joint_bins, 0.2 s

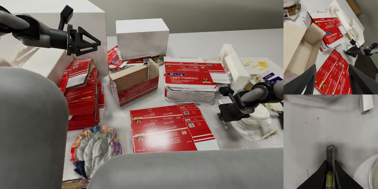R joints -79 56 -114 -87 108 18 10, 398 -323 15, 27 3 -96, 9 -100 0, 10. L joints -24 62 3 -107 88 67 -39, 533 202 297, 31 -88 -35, -56 -47 68, 49. Torso joints 676. Base. Camera 59 61 543, 68 -4 -73, -4 -100 1

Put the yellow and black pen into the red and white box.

106 134 128 117 131 149 128 0 128 128 128 128 128 128 128 140 128 128 128 128
